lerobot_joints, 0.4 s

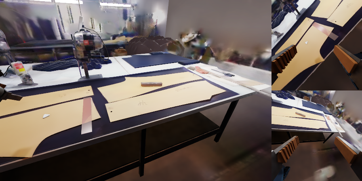R joints 82 1 -110 94 101 3, 337 -488 393, 90 0 -44, 14 -95 29, 68. L joints -65 24 -115 -100 98 -19, 415 403 318, 72 -1 -70, -36 -86 -36, 68. Base. Head 0 28. Camera 95 -1 497, 88 1 -48, 1 -100 0
{"right_j1.pos": 81.7, "right_j2.pos": 0.9, "right_j3.pos": -110.3, "right_j4.pos": 94.2, "right_j5.pos": 101.3, "right_j6.pos": 2.8, "right_grip.pos": 100, "left_j1.pos": -64.9, "left_j2.pos": 23.6, "left_j3.pos": -114.7, "left_j4.pos": -100.5, "left_j5.pos": 98.3, "left_j6.pos": -18.8, "left_grip.pos": 100, "forward.pos": 0.0, "left.pos": 0.0, "turn_left.pos": 0.0, "pan.pos": 0.0, "tilt.pos": 28.4}

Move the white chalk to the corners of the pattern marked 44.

{"right_j1.pos": 81.7, "right_j2.pos": 0.9, "right_j3.pos": -110.3, "right_j4.pos": 94.2, "right_j5.pos": 101.3, "right_j6.pos": 2.8, "right_grip.pos": 100, "left_j1.pos": -64.9, "left_j2.pos": 23.6, "left_j3.pos": -114.7, "left_j4.pos": -100.5, "left_j5.pos": 98.3, "left_j6.pos": -18.8, "left_grip.pos": 100, "forward.pos": 19.6, "left.pos": -3.2, "turn_left.pos": -1.2, "pan.pos": 0.0, "tilt.pos": 28.4}
